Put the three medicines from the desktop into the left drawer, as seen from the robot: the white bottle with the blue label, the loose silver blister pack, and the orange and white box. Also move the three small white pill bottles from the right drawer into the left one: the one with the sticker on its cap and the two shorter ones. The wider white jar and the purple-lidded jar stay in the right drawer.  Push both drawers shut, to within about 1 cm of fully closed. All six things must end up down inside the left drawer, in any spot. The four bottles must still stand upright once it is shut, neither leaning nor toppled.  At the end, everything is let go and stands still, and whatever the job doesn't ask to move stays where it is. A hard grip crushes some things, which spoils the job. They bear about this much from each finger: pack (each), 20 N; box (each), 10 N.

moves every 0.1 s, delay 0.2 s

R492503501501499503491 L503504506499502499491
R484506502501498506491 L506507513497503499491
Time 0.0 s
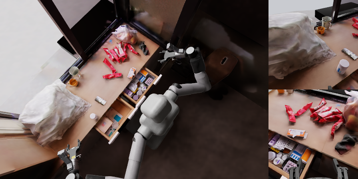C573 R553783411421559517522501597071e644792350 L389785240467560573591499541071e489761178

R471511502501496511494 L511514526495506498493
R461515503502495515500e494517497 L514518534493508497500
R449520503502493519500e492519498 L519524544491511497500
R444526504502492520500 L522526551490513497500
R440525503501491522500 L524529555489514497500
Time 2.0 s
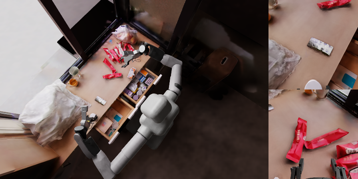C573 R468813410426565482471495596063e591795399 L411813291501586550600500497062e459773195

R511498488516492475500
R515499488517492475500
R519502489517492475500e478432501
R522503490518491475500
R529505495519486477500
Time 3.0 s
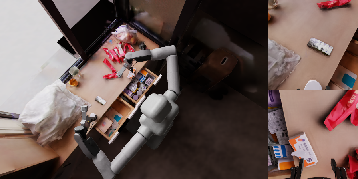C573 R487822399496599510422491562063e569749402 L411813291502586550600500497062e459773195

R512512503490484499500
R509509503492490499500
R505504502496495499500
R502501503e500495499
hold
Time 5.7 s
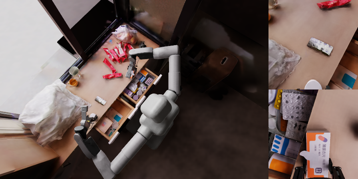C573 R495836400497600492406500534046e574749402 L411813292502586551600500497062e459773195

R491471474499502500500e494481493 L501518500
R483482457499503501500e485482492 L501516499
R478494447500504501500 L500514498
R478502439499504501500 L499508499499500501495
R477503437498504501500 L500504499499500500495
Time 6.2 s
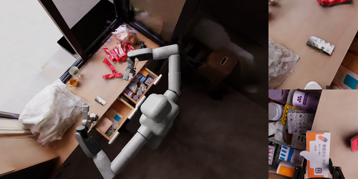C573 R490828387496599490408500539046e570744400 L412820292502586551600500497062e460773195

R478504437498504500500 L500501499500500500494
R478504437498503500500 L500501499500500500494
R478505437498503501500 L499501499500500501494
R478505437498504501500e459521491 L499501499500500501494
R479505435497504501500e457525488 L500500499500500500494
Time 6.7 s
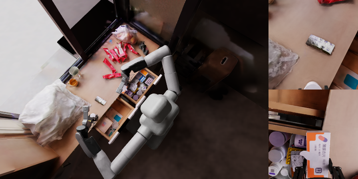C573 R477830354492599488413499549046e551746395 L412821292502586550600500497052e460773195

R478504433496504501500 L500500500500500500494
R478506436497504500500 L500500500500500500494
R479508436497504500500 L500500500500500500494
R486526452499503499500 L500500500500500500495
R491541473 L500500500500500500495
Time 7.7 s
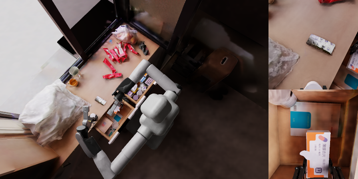C573 R463854316491599489419499559046e522765379 L412822292502586550600500497046e460773194

R501521499
R500516498e495497493
R500514499e495494492
R499507502501500500514
R499501501501500500513
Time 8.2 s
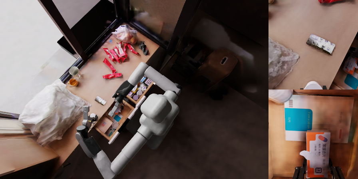C573 R464867316493599489419501559046e519768376 L412822292502586550600500497046e460773194

R499499499500500500508
Re499494498
Re499494498
R499499501
hold
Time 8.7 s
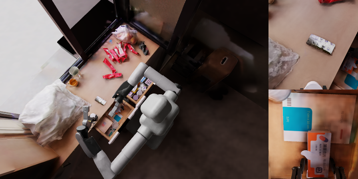C573 R464868316493599490419500559058e518767375 L412822292502586550600500497046e460773194

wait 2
R500491499 L500500500500500500490
R500484500
R499468500
R500458500
R499444500 L502492500
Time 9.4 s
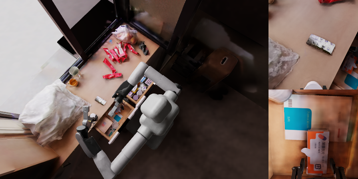C573 R464863316493599490419500559058e519763375 L412822292502586550600500497046e460773194

R501438502500498501500e514452499 L505485500
R516451516498489503491e530450513 L521484503500506501490
R532467532497481504491 L536489504500511501490
R547486543497479502493 L552498505500516500490
R549495543496477502500 L560504505500518500490
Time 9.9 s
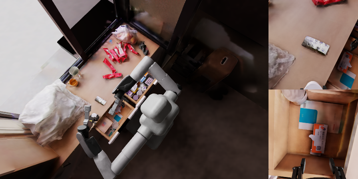C573 R468839319493599486413500549053e528746379 L418818292504587550600500492046e461772193

R553499543495477501500 L558517503500520500490
R552499543494477501500e563508535 L551526502500520500490
R552500542494477500500e563517531 L532539501499518500490
R552502539493477499500 L516547500499516500490
R552506537496475499500 L507550500500514499490
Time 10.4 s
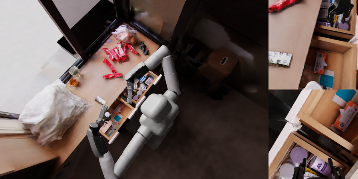C573 R493837340498597476400499505049e556740395 L443825295520587546592501460046e465770190

R551510536498473499500 L504548500500513498490
R545514529499475499500e536521509 L502538500499509498490
R538515523500478500500e529521507 L502528501499506499490
R527512512499484500500 L502519501500503499490
R519510508500489499500 L502514501
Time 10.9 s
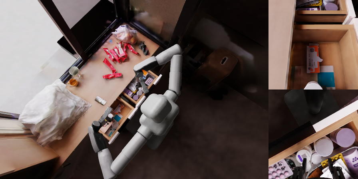C573 R518842358511596475409500458049e578748402 L446846294529587540580500441046e460774194

R510505504500495499500 L500511501
R505502500 L500510501
R502500499 L500507501
L501503501
L500501501501501501514
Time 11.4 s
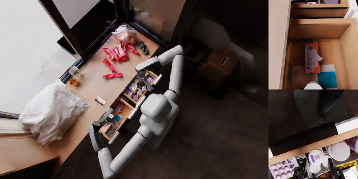C573 R524845361514596477415500447049e583751402 L446852294531587539580499439046e459776195

L500500501501501501512
L501500501500500500509
hold
hold
hold
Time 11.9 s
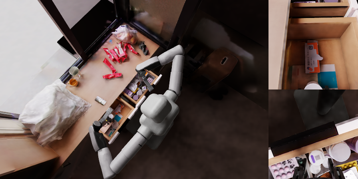C573 R524845361515596477415500447049e583751402 L446853294530587540579500439056e459776195

L500491501499497501500
L500483500497493502500
L498467500494486505500
L498455500491481507500
L488454515489485512505
L479459529487490515505
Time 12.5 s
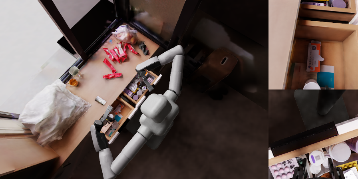C573 R524845361515596477415500447049e583751402 L446842294519592535590499456056e457775198

L475471547490500515500
L470482552492507516500
L470490545492516514500
L470491539491523513500
L477494527493526509500
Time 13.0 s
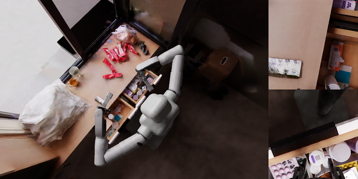C573 R524845361515596477415500447049e583751402 L435832310495598519589513455061e445774216

L485495517494529505500
L489498509494530501500e499474515
L491498507495530501500
L490498507495530502500
L492499506495530502500e500482517
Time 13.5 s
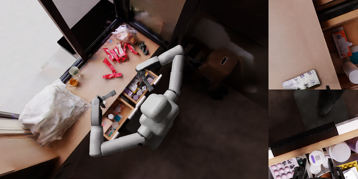C573 R524845361515596477415500447049e583751402 L427830321493599512552514416061e440760232

L492499506495531503500
L492499507496531503500
L493500507496530503500
L493500506496530504500e503483519
L494501506496529504500e504481518
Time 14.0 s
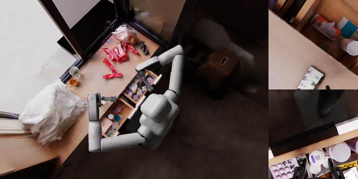C573 R524845361515596477415500447049e583751402 L424830325494600508496507400061e440754240

L492498505496527505500
L493499505498520503500
L496500504499513502500
L498500502500506501500e504488505
Le504488504
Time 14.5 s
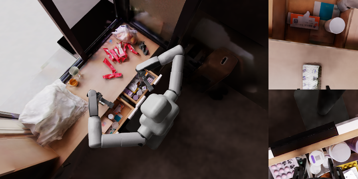C573 R524845361515596477415500447049e583751402 L421830327491599505450500413061e441749246

L497498499
hold
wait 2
L500504500
L501509501
L501514500e502494507
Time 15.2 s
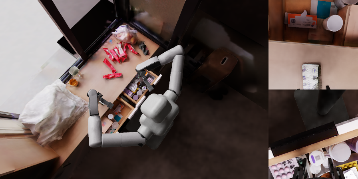C573 R524845361515596477415500447049e583751402 L421830328491599506449500414061e442746248

L502516499e503492508
L499512498
L499511499
L500507500499499500494
L500504499499499500494
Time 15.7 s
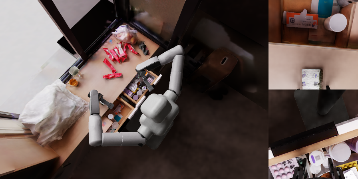C573 R524845361515596477415500447049e583751402 L421836328491599506448500414061e442745249

L500501500500500500488
L500501499500500500488e502496501
L500501499500500500491e502496501
L501501499500500500495
hold
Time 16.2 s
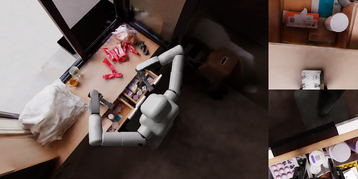C573 R524845361515596477415500447049e583751402 L421837328491599506449500414048e442745250

hold
L500501499500500500506
hold
R500505500 L501492499500499500504
R500510499 L503483498
R500514499 L511477496500489500500
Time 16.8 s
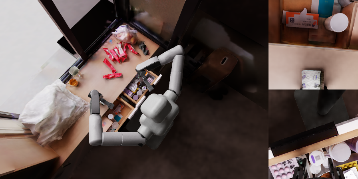C573 R524845361515596477415500447049e583751402 L422837328491599506449500414048e442744250

R500516500 L521476493499479500500
R500515500 L528486491499473500500
R500512500 L531495490499469500500e510480497
R499507501500500500494e500507502 L533500488498468499500e510482500
R499503501500500500494e502506501 L531499490498469500500
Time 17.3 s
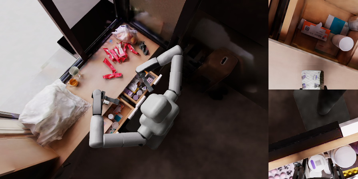C573 R524852361515596476415500447049e581753403 L433830324493600501488500401048e445738247

R498500500500500501488 L532499491499469500500
R499500501501500501488 L534500491499469499500
R499500501501500500488 L534500492500469499500
R499499501500500500494 L533500492500469499500
R499499501500500500494 L532509492500470500500
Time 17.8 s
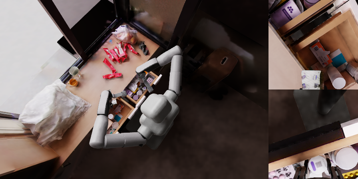C573 R525853361515596477416500446040e581755403 L449831319496600495541497409048e447734247

R499500500500501501494 L531520492500470500500
R499500500500501500504 L521539494500481501500
L510552498499492503500e487533518
L507552498498496502500e492526522
L502546498498498503500
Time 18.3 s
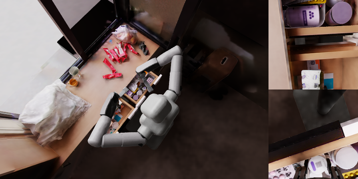C573 R524853361515596476415500447040e581755403 L461842316497600494578499438048e443744248

L501534499
L503524499
L501516501e502497514
L500515502e504491516
L495507501499500502514
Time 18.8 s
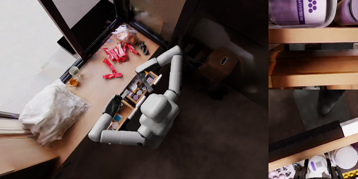C573 R524853361515596476415500447040e581755403 L463861315495600492580499440048e440755255

L497501501500500501513
L498499503500500501509
L498499503e503492505
L498499502e503492504
L497498502
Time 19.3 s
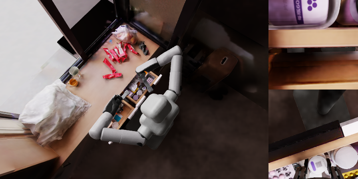C573 R524853361515596476415500447040e581755403 L463864314494599491580499440059e441753259

L499499502
hold
hold
hold
hold
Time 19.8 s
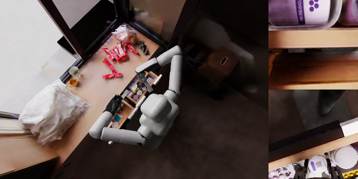C573 R524853361515596476415500447040e581755403 L462864315494599491580500440059e441751260

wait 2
R500500500500499500490 L500491500
L500482500
R500491500 L500465500
R500483500 L500453500e515457489
R499472501501500501490 L498445497506500497460e517454467
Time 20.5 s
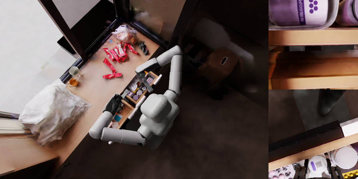C573 R525852361516596476415501447040e582754403 L462857314494599490580499440059e443746255

R499466501 L495443492510500495460
R498455501502500503490 L493461481518497489460
R498446501503500504490 L494481475525496484471
R486446490503505504490 L497492467527495480484e521568377
R476451481503511503490e488462486 L498492468528496480500e539594386
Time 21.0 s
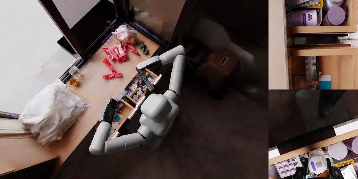C573 R525836360515596477415501447040e585749401 L461837310506599510580501440010e450738232

R465472467502516501490e467463487 L500492470529495479500
R457491459501521500490 L500492472530495479500
R457501452500521499490 L506492471530495479500
R457503452499521499490 L511493467530495479500e579557475
R457503451499521499490 L524496465525497483500e569516481
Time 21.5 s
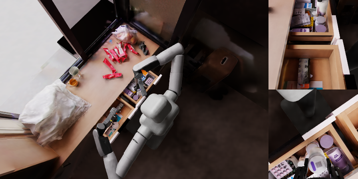C573 R507820342505597474402499479040e572735395 L461832293539572558583501444000e476781185

R457502451498522499490 L534504461517499486500
R457502450498522500490e448517491 L543504465514501487500
R457502450498522500490e447528492 L545505467511502489500e525453486
R459502445496521500490 L546506467510502490500e513446489
R458503446497521500490 L547508467508502490500
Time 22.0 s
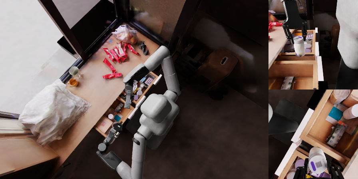C573 R486820321494596473402499518040e549735388 L476830279551537577583503444000e501787177

R458506448498521500490 L536516474504497493500
R459508449498521501490 L527523480500493496500
R473526462499514500490 L515530486496488499500
R485542476500507499490 L506533492493485501500e495474502
R495551490502503497490e483514483 L500530495492484501500e494478502
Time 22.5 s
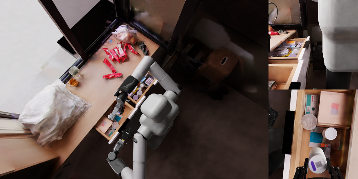C573 R463824295481595474417499556040e524749377 L492838267547525584587502451000e505767174

R500551497503501497490e487511486 L498527496492484501500
R501541501503500498490 L495524497493483501500
R502532501 L491522498494482500500e497493501
R501522500 L490521498495482499500
R501516500 L491520499495483499500
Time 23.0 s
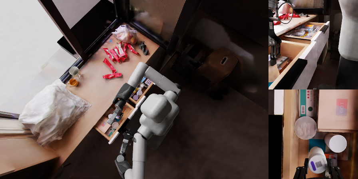C573 R462844292483596477419500558040e516757370 L488851265520537591597501477000e504760175

R500512500e497499495 L488518500495482500500e476496503
R500512501e497498495 L488518500496482499500e445494510
R500507502 L497516500496487497500
R499503501 L501515500496490497500
R499501500501500500514 L501508500498495498500e470504510
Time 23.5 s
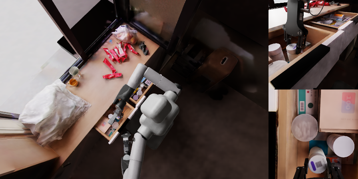C573 R462852292484596477419500559040e515759369 L480861265489544589599502511000e494759177

R500501500500500500512 L506503501
R500501500500500500509 L503501500
hold
hold
hold
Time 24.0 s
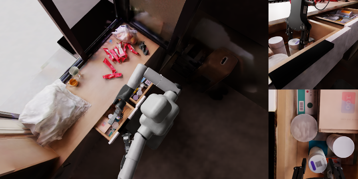C573 R462852292484596477419500559051e515759369 L480864265485547587598500518000e483760180

hold
R500492500
R500484500
R501470502
R503460505
R515466523499498500487
R528478539498497500487
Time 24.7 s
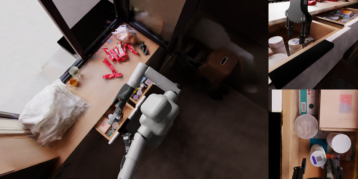C573 R463845293485596478419501559051e518755371 L480864265485547587598500518000e483760180

R536490550498498499492
R539496550498497499500e549486540
R540499551498497499500e553488536
R539499552499498499500
R539499551498498498500
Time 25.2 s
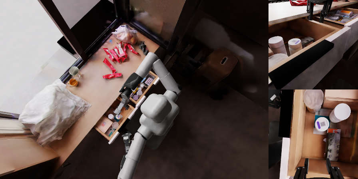C573 R481837315488596473415504552039e539747389 L480864265485547587598500518000e483760180

R540499550498497498500
R539499551498498499500
R539500550499499499500e567512517
R538507549501500500500e566520513
R537513545501501502500
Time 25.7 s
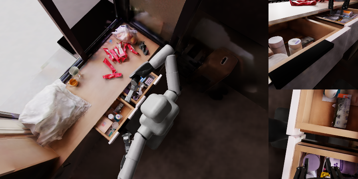C573 R499837338492595471412507547039e565746399 L480864265485547587598500518000e483760180

R532516537502502502500
R526517530504502503500
R518513520503501503500e535524498
R513509511501501502500e527524498
R506505503
